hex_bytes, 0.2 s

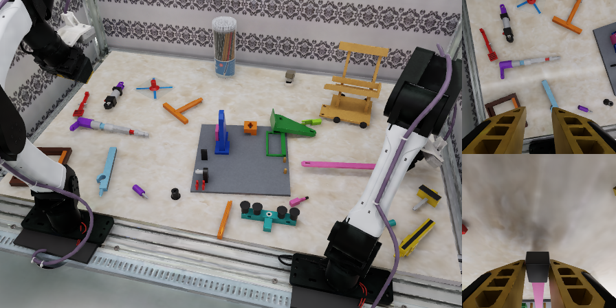R 394 722 688, -25 97 0, -7 -1 -100, 22. L -350 506 765, 17 90 39, 92 0 -39, 25. Camera 755, 0 70 71, 100 1 0

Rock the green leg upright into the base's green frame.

7FA7FB7FE800800800FFF800800800800800800B89
